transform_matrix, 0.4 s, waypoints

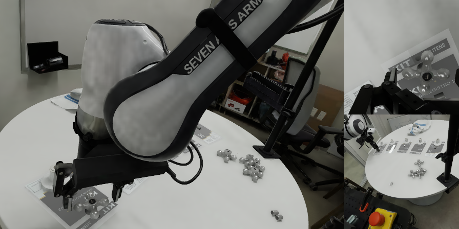R 626 214 26, 0 0 -100, 45 89 0, 83. Camera 380 460 403, 43 -81 -41, -80 -55 25
matrix: -0.894 0.449 0.002 0.626 0.449 0.894 -0.004 0.214 -0.003 -0.003 -1.000 0.026; gripper: 0.083

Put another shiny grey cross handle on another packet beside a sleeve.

matrix: -0.779 0.627 0.008 0.610 0.627 0.779 -0.003 0.149 -0.008 0.003 -1.000 0.078
